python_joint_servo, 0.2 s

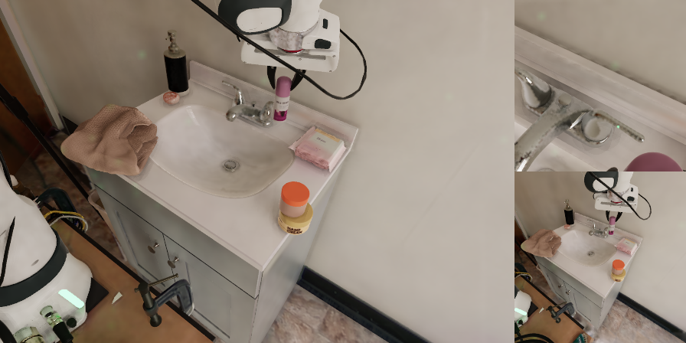R joints -24 1 8 -130 34 149 -24, 586 -135 180, 42 22 -88, 46 -89 0, 36. Camera -25 -419 534, 63 34 -70, 54 -84 7
arm.servo_j([-0.415, 0.024, 0.132, -2.266, 0.594, 2.599, -0.421])
arm.gripper.move(0.036)

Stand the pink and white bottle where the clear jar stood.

arm.servo_j([-0.432, 0.180, 0.126, -2.154, 0.617, 2.617, -0.500])
arm.gripper.move(0.025)
